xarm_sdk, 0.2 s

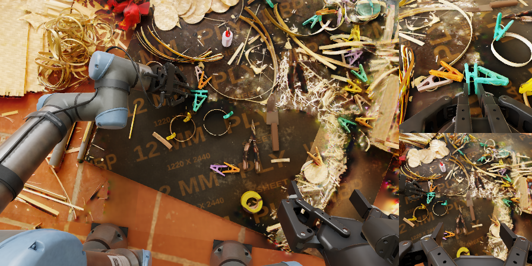R 374 -287 422, 48 -1 -88, -1 -100 1, 88. L 581 -19 17, -1 -70 -71, -100 0 0, 17. Camera 438 -109 763, 0 6 -100, 11 -99 -6
right.set_servo_cartesian([373.9, -287.1, 421.6, 179.5, -28.6, -0.3])
right.set_gripper_position(849)
left.set_servo_cartesian([580.6, -19.0, 17.3, 179.7, -44.8, -90.1])
left.set_gripper_position(161)

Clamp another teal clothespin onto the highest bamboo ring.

right.set_gripper_position(850)
left.set_servo_cartesian([582.9, -17.7, 21.5, 179.7, -44.8, -90.0])
left.set_gripper_position(0)
